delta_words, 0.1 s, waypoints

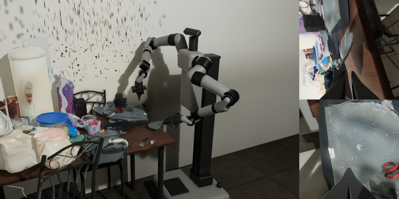R -76 706 1945, 0 100 0, -99 0 -17, 0. L 93 818 1782, -91 33 24, 32 94 -8, 9. Camera 867, 0 34 94, 100 0 0

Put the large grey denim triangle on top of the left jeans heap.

R right 0 tipaway 0 L left 10 up 31 near 10 close 6
